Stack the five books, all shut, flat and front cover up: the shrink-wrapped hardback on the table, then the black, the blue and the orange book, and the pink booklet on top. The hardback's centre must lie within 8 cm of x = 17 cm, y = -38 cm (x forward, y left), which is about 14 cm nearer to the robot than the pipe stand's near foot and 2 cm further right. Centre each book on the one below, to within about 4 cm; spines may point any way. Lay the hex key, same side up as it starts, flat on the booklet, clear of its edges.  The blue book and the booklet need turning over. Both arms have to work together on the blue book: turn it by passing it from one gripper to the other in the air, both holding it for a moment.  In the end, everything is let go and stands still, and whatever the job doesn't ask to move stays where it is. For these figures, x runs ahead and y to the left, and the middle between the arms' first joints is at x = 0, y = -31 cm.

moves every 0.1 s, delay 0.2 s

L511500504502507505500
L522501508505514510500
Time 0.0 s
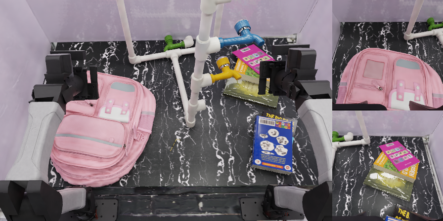C560 R581684378505564577600496497074 L427687379504568573600499495074

L545505509508526515500
L560511507509533519500
L570517498510537521500
L572517493511537522500
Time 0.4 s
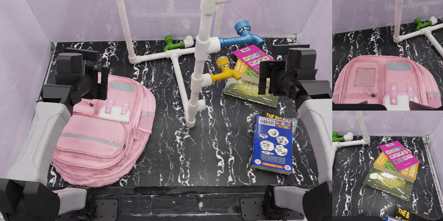C560 R581684378505564577600496497074 L441686382515564575596510473074

L570516487514537521495
L569513483516536520495
L569512476517536518500
L569510470518537517500
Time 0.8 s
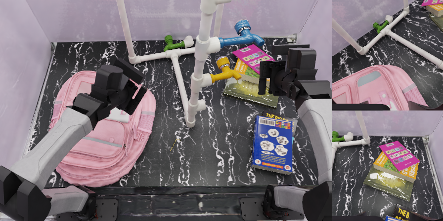C560 R581684378505564577600496497074 L469692376536561571571531437065

L568510467520537516500
L567510466521538515500
L567512467522538514500
L568514468522539514500
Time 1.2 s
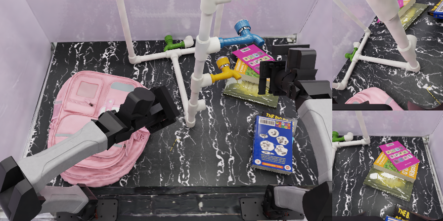C560 R581684378505564577600496497074 L494694363557556560533551421068

L570518470523540513500
L571519470523541512500
L574521474524542510500
L577521476525543508500
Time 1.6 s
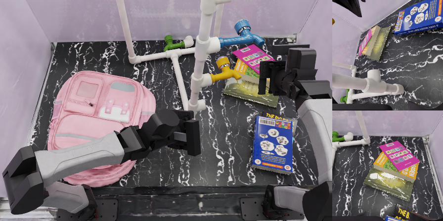C560 R581684378505564577600496497074 L518696351573552544494569428068

L579520480527543505500
L582515483528544501500
L580515481529544497500
L577518477530544495500
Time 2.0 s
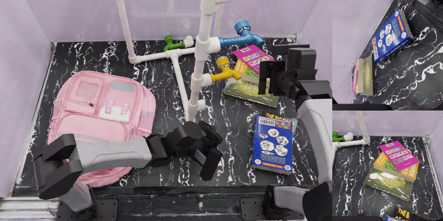C560 R581684378505564577600496497074 L541707344582553522461579454068

L569526472529542494500
L564532469527539493500
L544534478517526495500
L526533488509513497500
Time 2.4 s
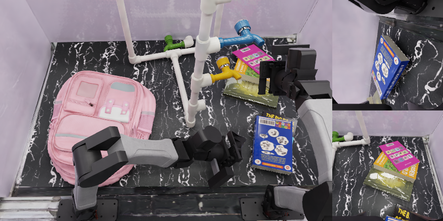C560 R581684378505564577600496497074 L562717337587549500452587492068

L512525494504506498500
L509521497502503498500
L507520496
L505522496500502501500
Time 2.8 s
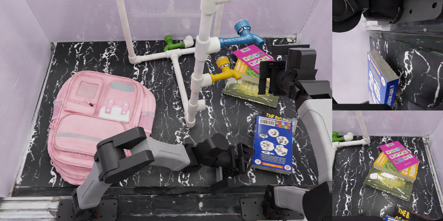C560 R581684378505564577600496497074 L567726334588548494453588503068

L503518495
L502513495
L502510496
L501510496
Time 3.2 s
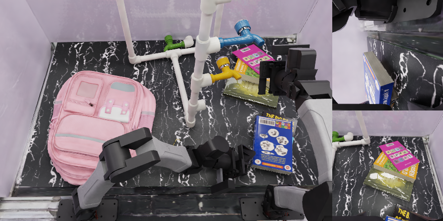C560 R581684378505564577600496497074 L568729334588547494453588503068

L501510496
L501511496
L500511497
L500508498
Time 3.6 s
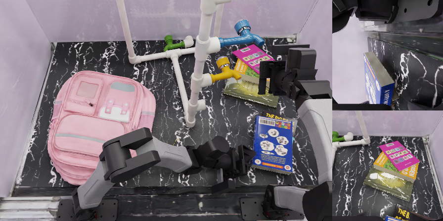C560 R581684378505564577600496497074 L569730334588547494453588503068

L499507498
L498507498
L498507499
L498507499
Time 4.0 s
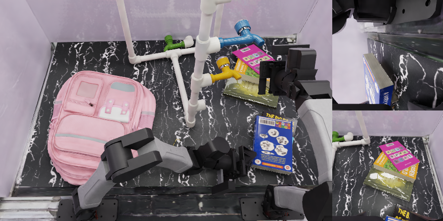C560 R581684378505564577600496497074 L569730334588547493454589505068

L498507499
L498507499
L497507499
L498506499
L498506499
L498506499
L498506499
L498506499
L498506499
L498506499
L498505499
L498505499
L498505499
L502502497499506502500
L506499494499511503500
L513498496499509503500
L517497497499505501500
L517497500
L516497501
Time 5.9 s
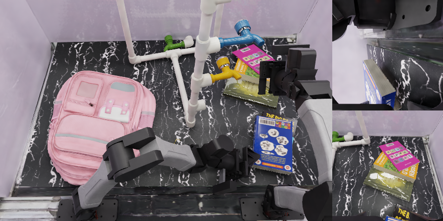C560 R581684378505564577600496497074 L573730332586549486452587507067

L517497500
L518496499
L512496499
L505497501
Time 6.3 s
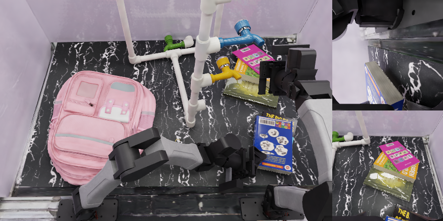C560 R581684378505564577600496497074 L579730331586548484452588508066

L502492502501498500482
L503487503500498500482
L504481503501499498475
L504477504501498497487
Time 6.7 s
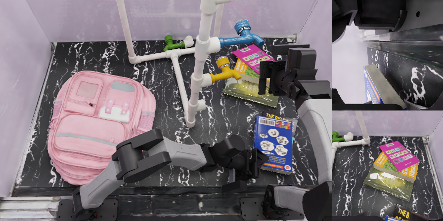C560 R581684378505564577600496497074 L580732330585550484450586507045

L504475504502498496472
L502476505501498497475
L500477506500497498461
L499475506500497498462
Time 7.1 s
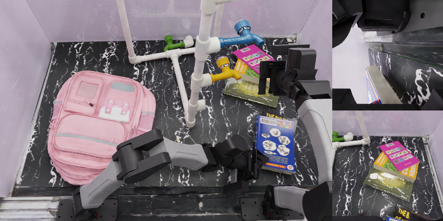C560 R581684378505564577600496497074 L581730330585549483451587509039

L498477506500497499462
L497480506500497500490
L495468506499497501490
L494457506499497501490
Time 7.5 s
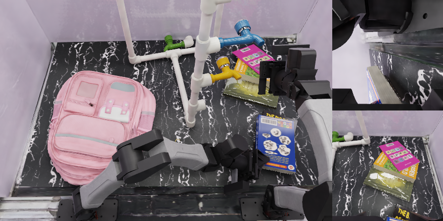C560 R581684378505564577600496497074 L582729330585550483451587509039

L496440506499497499490
L498428507500496496465
L497441507499495496469
L496455509499495496474
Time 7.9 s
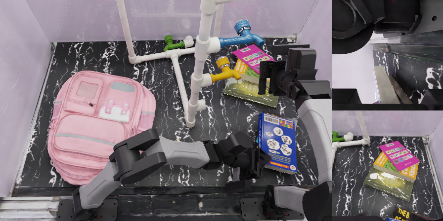C560 R581684378505564577600496497074 L583721328584551481451586511028

L495464510500495496477
L496466511500495496477
L496466511500495496477
L496466511500495496490
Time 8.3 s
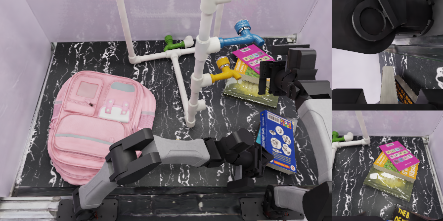C560 R581684378505564577600496497074 L583718328584551481450586510024

L497468511500495495490
L499470510501496494490
L502473510502497493490
L504477509504498493490
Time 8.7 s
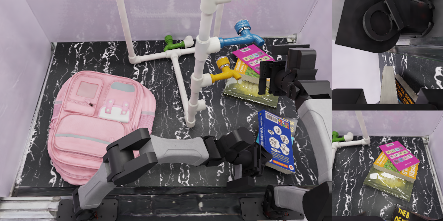C560 R581684378505564577600496497074 L581716328583553481447585506024

L506479506505499493490
L507480504505501493490
L508480501505502493490
L508480500505502492490
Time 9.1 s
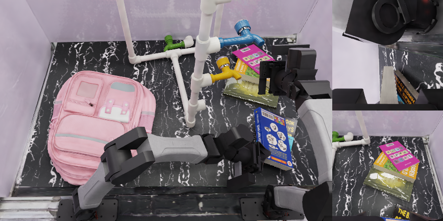C560 R581684378505564577600496497074 L580715330583553484447584503024

L508480498505503493490
L508481497505503493490
L508481497504503493490
L507483497503503493490
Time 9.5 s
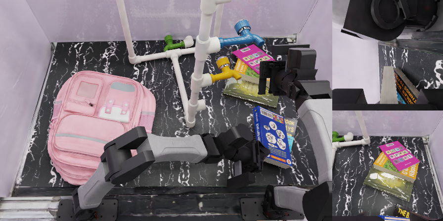C560 R581684378505564577600496497074 L580715331584553485447585504024

L506487497502502495490
L504492496501502497490
L502498497
L500502498
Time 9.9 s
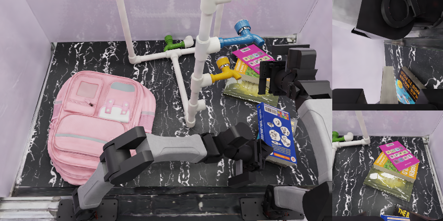C560 R581684378505564577600496497074 L581710332586548486452588507024

L500503499
L500503499
L500503499
L500503500
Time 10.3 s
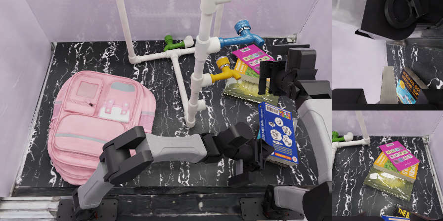C560 R581684378505564577600496497074 L581710331587548485453588507024

L500503500
L500503500
L500503500
L500503500
L500502500
R499496482493497504500 L489498498489498502490
R498491464486495508500 L478493496479497503490
R499471445484495512500 L457481492467495504490
R497457431484494515500 L438472492459493505490
R479458430487487513500 L427469491455492506490
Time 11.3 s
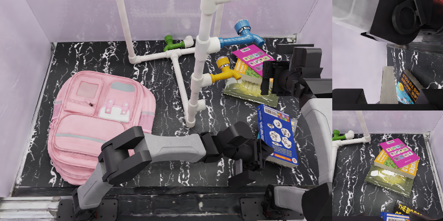C560 R583679373501568573600501498074 L578707329586546480452587495024

R460466432489480509500 L426472488454492507490
R437488440490469504500 L426482482453493508490
R427503448491462499500 L426493477451495510490
R426515451493459495500 L425501477449495511490
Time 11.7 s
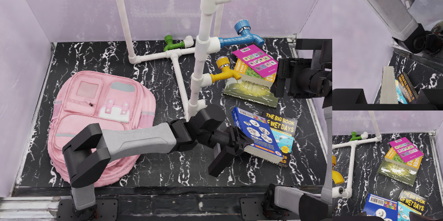C560 R575662357485568571599509512074 L556689331589536473456579458024

R430519454496459493500 L425503480448495512490
R439523449498460491500 L426502482447495511490
R447524447500461491500 L427500481447495510490
R456522444503461491500 L429501476448496509490
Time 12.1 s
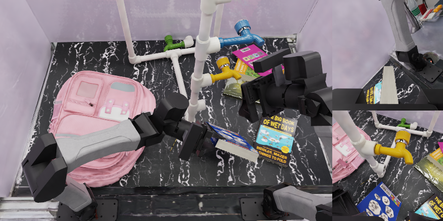C560 R549665341455571554581507559074 L533682330591526469460553425024

R461520442505461493500 L430503472448498508490
R471517450505468494500 L443509474457499507490
R481515460504475495500 L456513479466499506490
R491511481503487497500 L476515484476501506490
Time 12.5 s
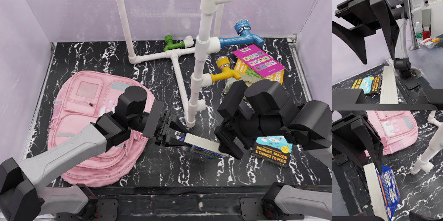C560 R534670320439573529545501590074 L511677329595513470468520407024

R497508495502495497500 L488518488482502506490
R500506502 L496519491485503506490
R500505503 L497521493486502506490
R501505502 L497521494487502506490
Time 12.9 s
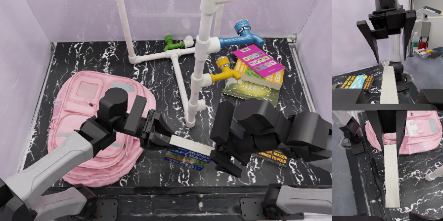C560 R531672315437574524534499594074 L506675326595510470469512406024

R501505502 L497521494487502506490
R500505502 L497520495489501506490
R500504501 L498515497492501505490
R500503501 L499509499495500503490
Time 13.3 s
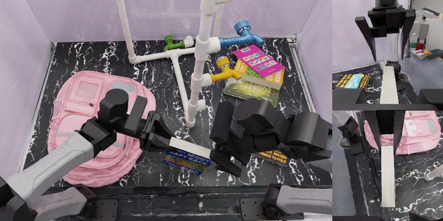C560 R532672316437574525534498594074 L506678325594510468467504406024

R500502500 L499505499497500502490
R499502500 L499503499
L499502499
hold
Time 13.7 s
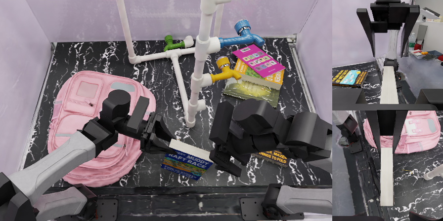C560 R532673316438575525534497594074 L506680325594511468467500406024

hold
hold
hold
hold
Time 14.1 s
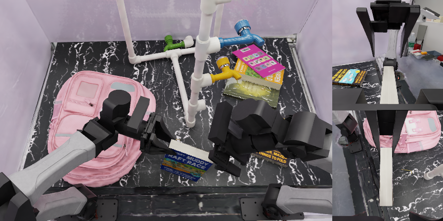C560 R531673316438575525534497594074 L505681325594511467467499406024

R491504501500501504500
R482509503500501508500
R484507502500501508500
R484505503501502508490
R484501503501501508490
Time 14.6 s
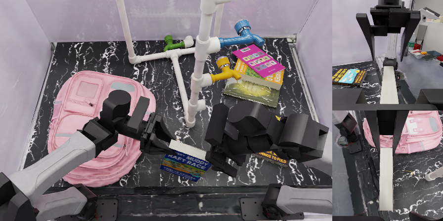C560 R529678317438575524535498594074 L505681325594511467467499406024

R486503502501501506500
R489505502500501504496
R490504501500501503491
R492504501
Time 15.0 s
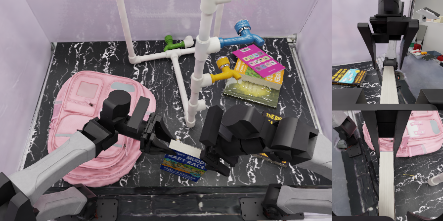C560 R525680317435572525534499594057 L505681325594511467467499406024

R493504501
R493505502499501501500
R495505501
R497504500499501500460
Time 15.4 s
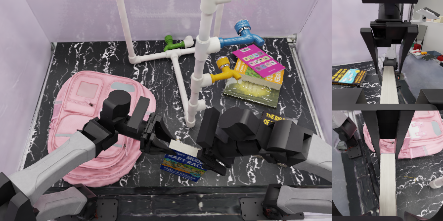C560 R523682318434571525534499594057 L505681325594511467467499406024

R500503498498501499460
R501501498499501499460
R501501499499501499477
R501501500499501499477
